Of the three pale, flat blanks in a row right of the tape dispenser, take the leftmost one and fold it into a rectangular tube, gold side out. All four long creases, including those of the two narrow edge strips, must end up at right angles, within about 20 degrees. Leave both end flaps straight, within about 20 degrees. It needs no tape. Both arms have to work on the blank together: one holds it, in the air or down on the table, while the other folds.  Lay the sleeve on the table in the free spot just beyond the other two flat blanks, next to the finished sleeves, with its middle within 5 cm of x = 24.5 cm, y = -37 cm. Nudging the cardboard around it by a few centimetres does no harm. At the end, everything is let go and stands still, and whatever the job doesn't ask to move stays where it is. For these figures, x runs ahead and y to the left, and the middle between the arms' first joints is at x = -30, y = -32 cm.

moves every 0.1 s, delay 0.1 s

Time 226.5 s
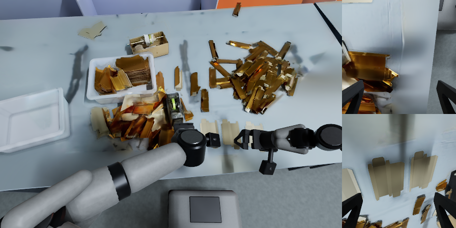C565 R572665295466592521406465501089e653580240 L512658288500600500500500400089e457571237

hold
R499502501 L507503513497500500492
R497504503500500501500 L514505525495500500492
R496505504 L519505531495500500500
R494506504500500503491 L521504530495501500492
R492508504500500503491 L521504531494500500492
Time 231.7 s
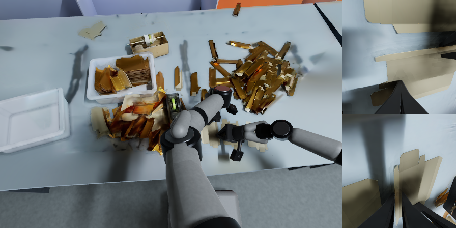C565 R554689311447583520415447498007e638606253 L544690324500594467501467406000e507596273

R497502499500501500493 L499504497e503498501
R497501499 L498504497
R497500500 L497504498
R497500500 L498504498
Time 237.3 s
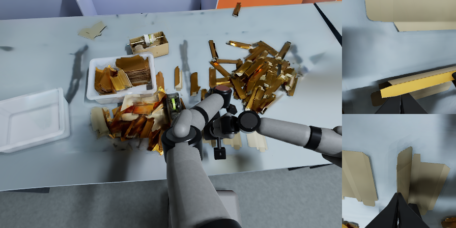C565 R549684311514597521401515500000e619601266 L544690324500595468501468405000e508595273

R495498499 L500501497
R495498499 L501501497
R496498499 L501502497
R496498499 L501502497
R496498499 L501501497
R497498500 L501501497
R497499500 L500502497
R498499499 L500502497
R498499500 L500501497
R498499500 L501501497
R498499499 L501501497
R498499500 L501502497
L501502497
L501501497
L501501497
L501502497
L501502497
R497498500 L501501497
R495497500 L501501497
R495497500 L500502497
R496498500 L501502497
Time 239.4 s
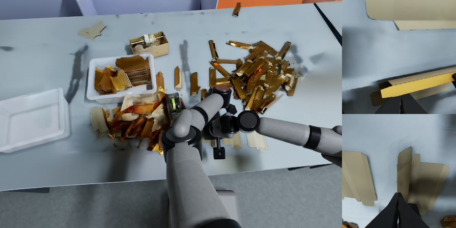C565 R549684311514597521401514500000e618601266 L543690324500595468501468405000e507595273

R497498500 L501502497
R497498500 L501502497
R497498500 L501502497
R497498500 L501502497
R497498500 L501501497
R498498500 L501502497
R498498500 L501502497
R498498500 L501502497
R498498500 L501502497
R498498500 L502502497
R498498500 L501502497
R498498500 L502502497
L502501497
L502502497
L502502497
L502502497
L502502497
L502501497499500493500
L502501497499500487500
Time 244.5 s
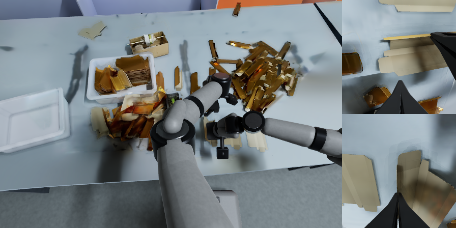C565 R551686312508597521400508500001e622602265 L540676329500595470499470405000e503586274

R502507498500500501500 L500494503e504491501
R502507499 L500496502e504492501
R502507499 L501498503
R501507499500500501500 L501500502
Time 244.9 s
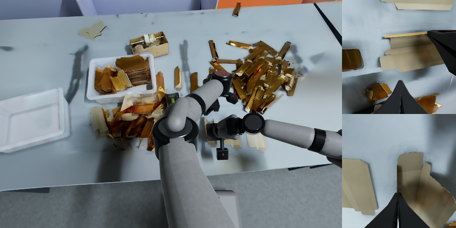C565 R551687312507597521400507499001e622602264 L540674329499595470499470405000e504585274

R501506500
R502504500
R502502500
R501502500
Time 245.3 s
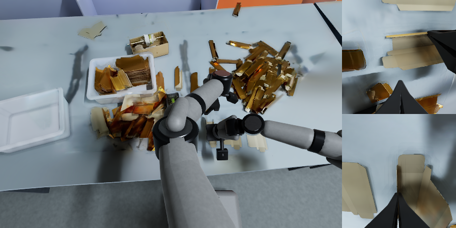C565 R551689312506598521400506499001e622603264 L540674330500596470499470404000e504585274

R501502500
R501502500
hold
hold
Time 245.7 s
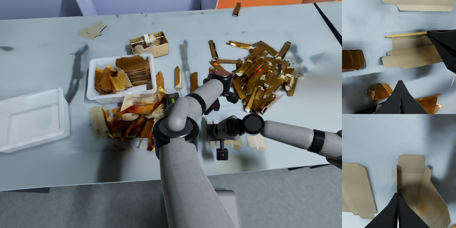C565 R551689312506597522400506499001e622603264 L540674330499596470499470404000e504584274

hold
R501500500500500500514
R501500499500500500514
R501500500500500500510
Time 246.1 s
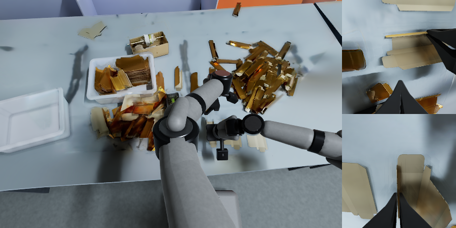C565 R551689312506598521400506499013e622603264 L540674330499596470499470404000e504584274

hold
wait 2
R499487500500500497507
R499475500500500494507
R493468502500500493505
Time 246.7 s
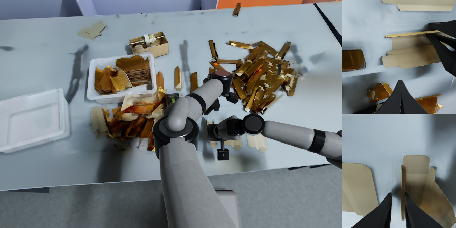C565 R553686311511597521401511500019e621602265 L540674330499596470499470404000e504584274

R486466504501499493500
R481475503500499494500
R480483503500499495500
R483490502500500496500e479488509
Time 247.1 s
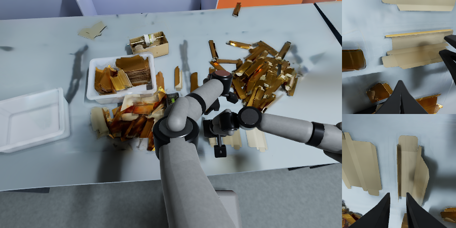C565 R547677312519596521402520499020e617598268 L540674330499596470499470404000e504584274

R491494501e486485507
R493496502501500498500
R492499502500500498500
R492501500
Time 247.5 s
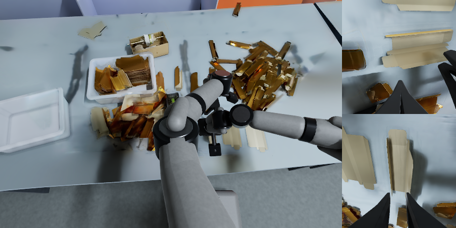C565 R544677313522595522403523500020e611595270 L540674330499596470499470404000e504584274

R492500499500500498500e486492504
R494501499500500497500e486489504
R492499501
R490496503500500499500
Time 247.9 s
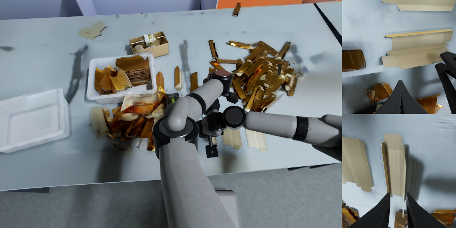C565 R543678313526594522404527499020e607594271 L540674330499596470499470404000e504584274

R493498501
R496498499
R499498499e496493501
R500498499e497493501
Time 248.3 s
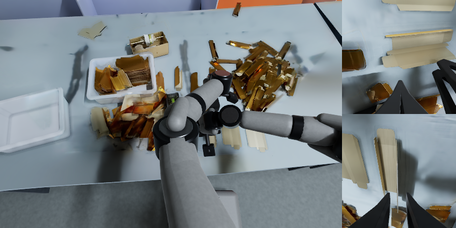C565 R541678313526594521404527499020e605593272 L540674330499596470499470404000e504584274

R498497500
R497497500
R498498500
hold
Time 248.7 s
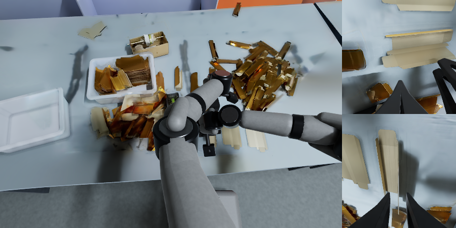C565 R541678313526594521404527499020e604592272 L540674330499596470499470404000e504584274

hold
hold
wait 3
R501502501500500502500
R502504501500500504500
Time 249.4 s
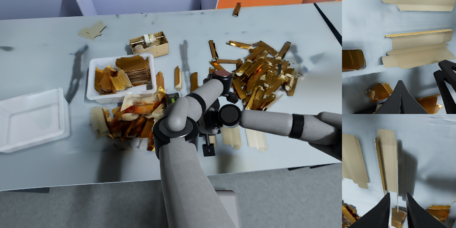C565 R541678313526594521404527499020e605592272 L540674330499596470499470404000e504584274

R503506502500501505500
R504506502500501504500
R501506500
R499506498
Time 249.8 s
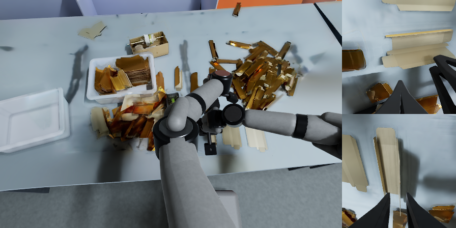C565 R542679314522595521402522500020e606592271 L540674330499596470499470404000e504584274

R499505498
R500504499
R500502500e499497500
Re499497500
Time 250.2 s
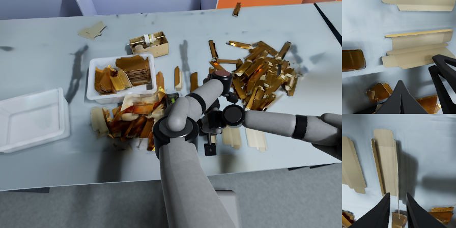C565 R542680314520596521402521500020e607593271 L540674330499596470499470404000e504584274

hold
hold
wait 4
R500500500
R500499500500500500481
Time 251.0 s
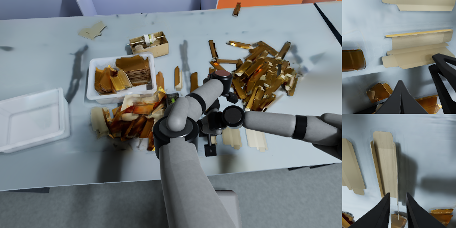C565 R542681314520596521402521499020e606592271 L540674330499596470499470404000e504584274

R500499500500500500481
R500499500500500500493
hold
hold
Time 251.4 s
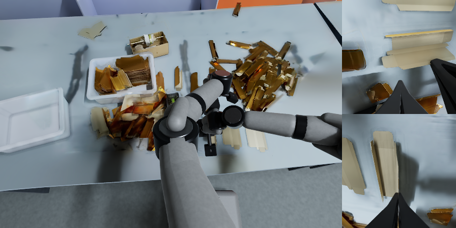C565 R542681314521596521402521499000e606592271 L540674330499596470499470404000e504584274

hold
R496500500
R492499500
R488501500
R487503499
R486507498
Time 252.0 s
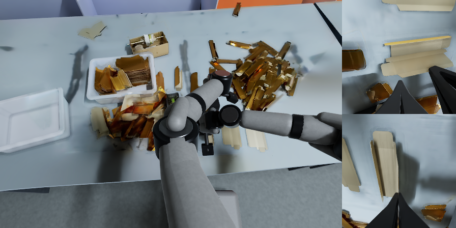C565 R538680315520596521402520499000e603593272 L540674330499596470499470404000e504584274

R485511498500500498500
R487512499500500502500 L495507504502499500500
R490513499500500507500 L490514508505498500500
R496514500500500508500 L489520505503499500500
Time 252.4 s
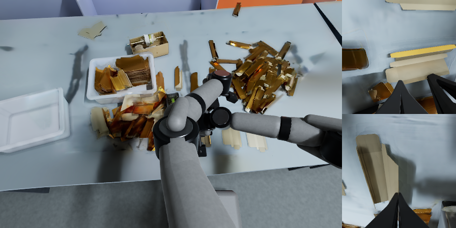C565 R531684314515597521401516499000e599596272 L539676332500597474499474403000e504586274

R502514500500501507500 L492524500
R503509500500501504500 L494516500
R506507500500500502500 L503513499
R505505499500499503500 L507513500
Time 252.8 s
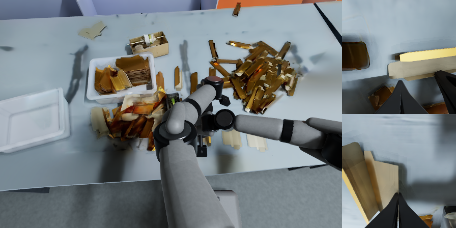C565 R533687315510597521400510501000e602598271 L536683331499596473500473404000e504589274

R504505498500499503500 L506512501
R507506499500500502500 L503512499
R506505499 L503510500
R505504498500499502500 L503508501
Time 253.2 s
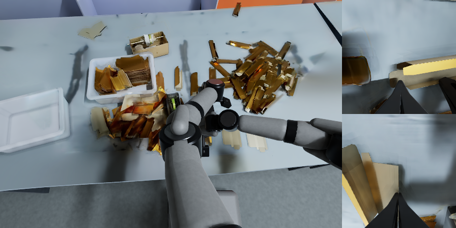C565 R534688315506598521400506501000e604598271 L538687332499597474500474403000e507592274

R503503498 L502506501
R503503498 L501505501
R501503498 L500505501
R500503498 L500506500
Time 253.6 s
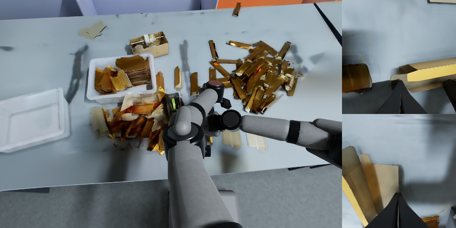C565 R535689315504598521400504500001e606598270 L538689332499597474500474403000e509593274

R501502498 L500507500
R500502498 L500505500
R500501498 L500504499
L498503499
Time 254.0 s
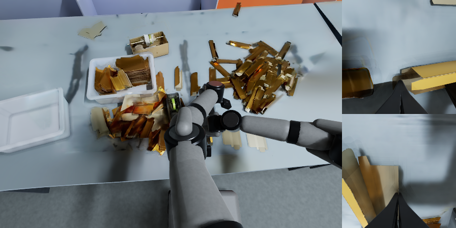C565 R536689315505598521400505500001e606598270 L539690332500597474500474403000e509594274

L499503500
L499503500
L498503500
L498502500
L498502500
L499502500
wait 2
L498502500
L499502500
L499502500
R500500500500500500514 L499502500
R500500500500500500514 L498502500
R500500501500501500511 L498502500
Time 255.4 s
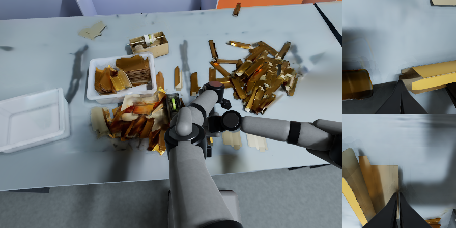C565 R536689314504598521400505499013e606598270 L539690332500597474500474403000e509594274

L499502500
hold
L499502500
R501491503503500503513 L498502500
R502483504506499506513 L499502500
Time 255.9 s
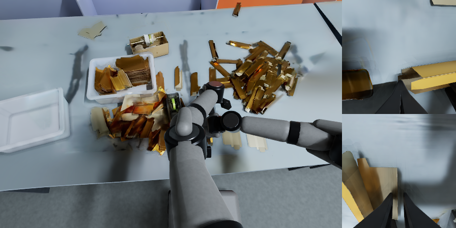C565 R535688314503598522400503500019e608597270 L539690332500597474500474403000e509594274

R511479509508499504507
R521479515509500500500
R524486515506500499500 L499502500
R524492513 L498502500
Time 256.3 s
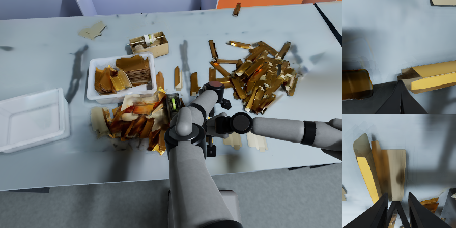C565 R540681317499595530400499499025e614594269 L539690332500597474500474403000e509594274

R519502509 L498502500
R514508505
R505513502
R503518501
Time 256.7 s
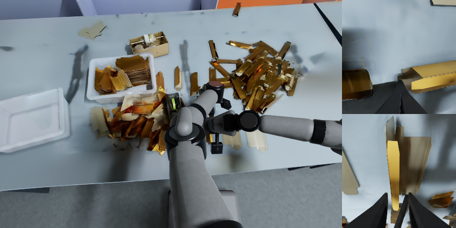C565 R545683319499595532400499499025e616593268 L539690332500597474500474403000e509594274

R498513500
R492503499
R489495500
R490493501
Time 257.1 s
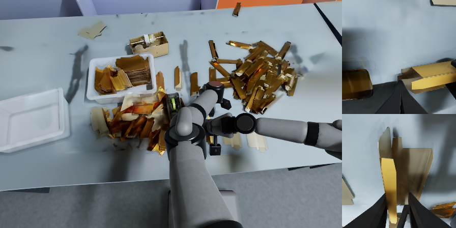C565 R542686318498595531400499498026e615595269 L539690332500597474500474403000e509594274

R490494502
R489494503
R489496502
R490498502
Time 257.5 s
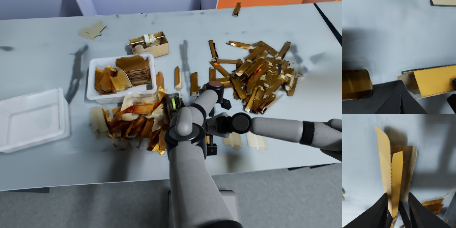C565 R538684318499595532400500497026e612595269 L539690332500597474500474403000e509594274

R490501502
R491504501
R493504501
R494504501
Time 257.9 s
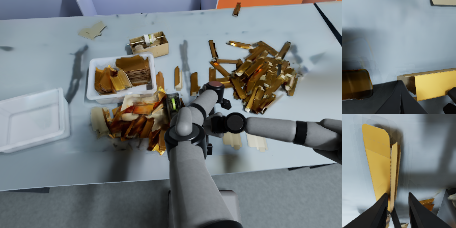C565 R534685318499595531400500497026e609596270 L539690332500597474500474403000e509594274

R495504501
R496504500
R498503500
R499502500
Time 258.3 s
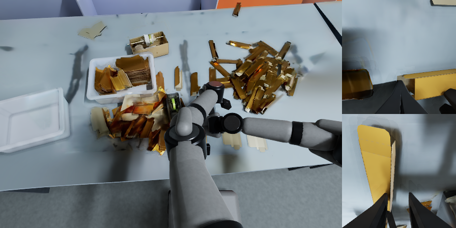C565 R533686318499595531400500498026e607597270 L539690332500597474500474403000e509594274

R502500500
R506497500
R509497499500501500518
R511498500500501500518
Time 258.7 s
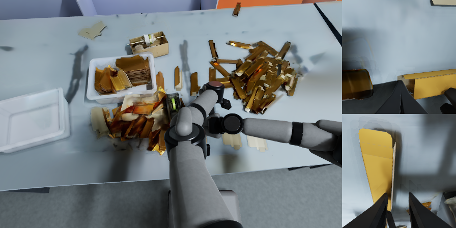C565 R533686318499595531400500498030e608597270 L539690332500597474500474403000e509594274

R510498501500501500510
R507498500
R506497500
R506497499
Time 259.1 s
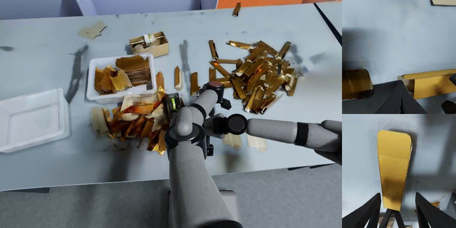C565 R537686317499595531400500499043e611597269 L539690332500597474500474403000e509594274

R507498500
R505498500
R503498501
R501497501
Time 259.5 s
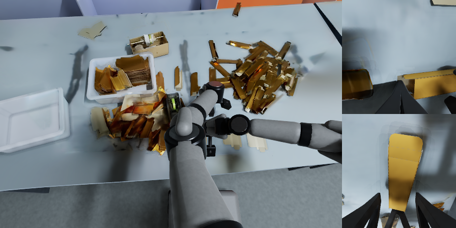C565 R539686317500595531400500499043e612596269 L539690332500597474500474403000e509594274

R500498500
R500498500
R501498501
R501498501
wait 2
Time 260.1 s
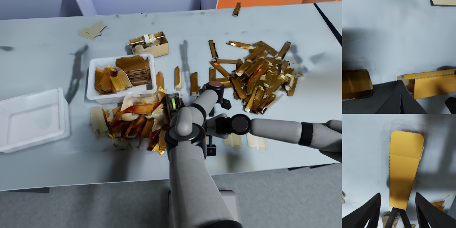C565 R539685317499595531400500499043e612596269 L539690332500597474500474403000e509594274

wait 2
R499504500499503500500
R498507500498505500500
R497508500497506500500
R499508500497506499500
R500505501498504499500
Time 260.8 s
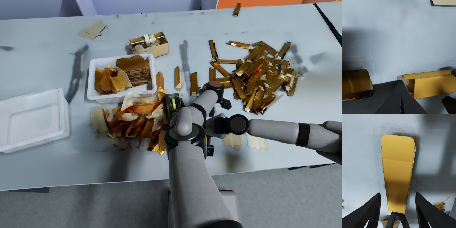C565 R538687317501596529400499505043e611597269 L539690332500597474500474403000e509594274

R500506500
R501507500
R501506500
R501505500
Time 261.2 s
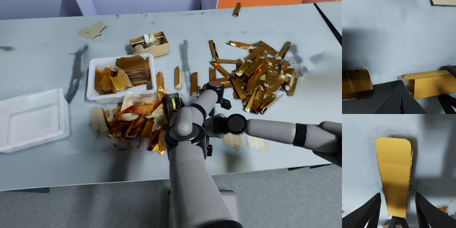C565 R538689317501596527400499507043e610599269 L539690332500597474500474403000e509594274

R500504500
R500504500
R501503501
R501502501
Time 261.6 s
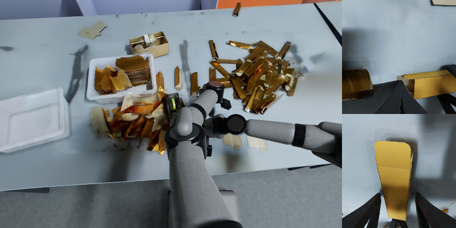C565 R538689317501596527400499507043e610599269 L539690332500597474500474403000e509594274

R501502501
R501502501
R501502501
hold
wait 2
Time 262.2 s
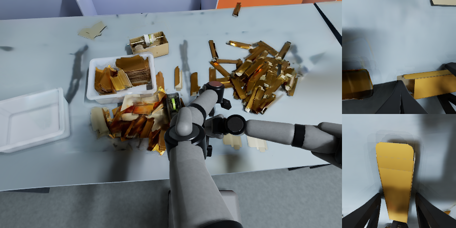C565 R538690317502596527400500507043e610599269 L539690332500597474500474403000e509594274

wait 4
R500500500500500500482
R500500500500500500482
R500500500500500500491
hold
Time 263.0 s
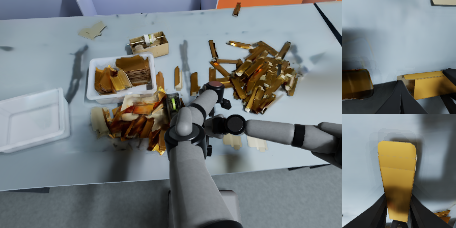C565 R538690317502596527400500507026e610599269 L539690332500597474500474403000e509594274

hold
hold
L500494501
L499487502
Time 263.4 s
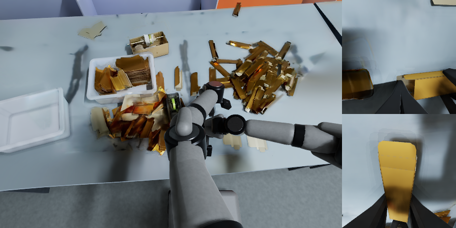C565 R538690317502596527400500507026e610599269 L539690332500597474499474403000e508593274

L495474503502500500500
L489464504503499500500
L484464506504498501500
R500495499 L477469504504498502500
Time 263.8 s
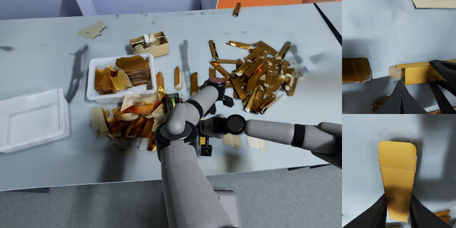C565 R538690317502596527400500508026e610599269 L537679333501597478498478403000e502588273

R501489498 L476473500504499501500
R505480497 L474473499505498501500
R511473498 L472473500505498501500
R510482501 L473474499505499501500
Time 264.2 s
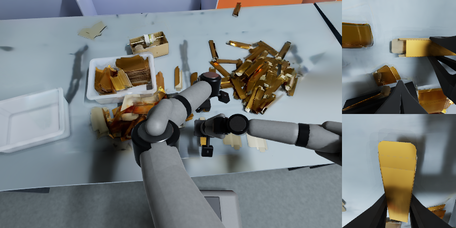C565 R539684316501596527400499506026e612597269 L529670332501599484499484401000e492580270

R507493502 L473478496505499501500
R502499499 L473480493504499500500
R502499499 L474481494504498500500
R502499499 L482486497503498501500
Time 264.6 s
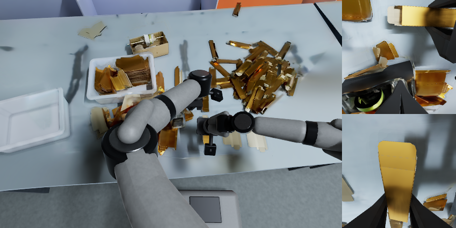C565 R540682316501596528400499507026e614595269 L519663331501600490499490400000e483573265

R502499499 L486490496503499501500
R501499499 L487492494503500500500
L486492494503499500500
L485492496503498501500
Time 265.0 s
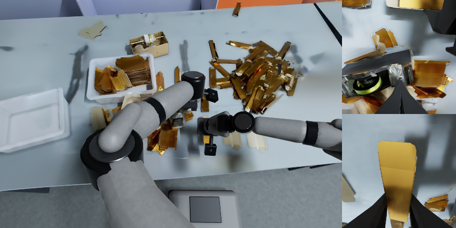C565 R540682316501596527400499507026e614595269 L514660329500600495499495400000e478570261

L490494495502499500500
L494494496502500500500
L493495497
L494495498
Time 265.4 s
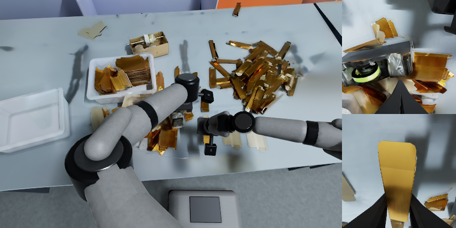C565 R540682316502596527400499508026e614594269 L511659328500600498500498400000e475568259

L495495498501500500500
L495495497502500500500
L496496497
L497496498
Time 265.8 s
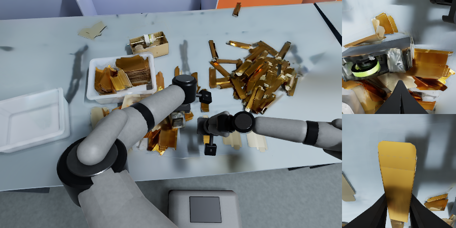C565 R540682316502596527400500508026e614594269 L509658328500600500500500400000e474567257

L499497499
L501497499
L501498499
L501498499
L500498499
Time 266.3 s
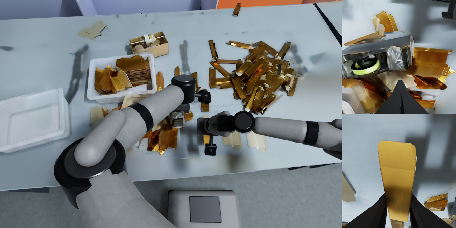C565 R540682316502596527400500508026e614594269 L509658328500600500500500400000e474567257

hold
hold
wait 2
R509500512500499500500
R518500524
